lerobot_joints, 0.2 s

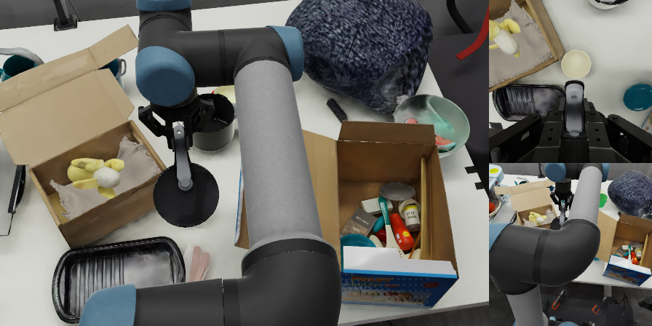R joints -182 -72 78 -86 -89 -5, 583 113 245, -18 2 -98, 4 -100 -3, 17. Camera 3 67 1052, 54 -7 -84, -12 -99 0
{"j1.pos": -182.5, "j2.pos": -71.7, "j3.pos": 77.6, "j4.pos": -85.8, "j5.pos": -89.2, "j6.pos": -5.1, "grip.pos": 20}

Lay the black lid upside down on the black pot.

{"j1.pos": -186.4, "j2.pos": -61.9, "j3.pos": 63.5, "j4.pos": -79.8, "j5.pos": -85.1, "j6.pos": 16.0, "grip.pos": 0}
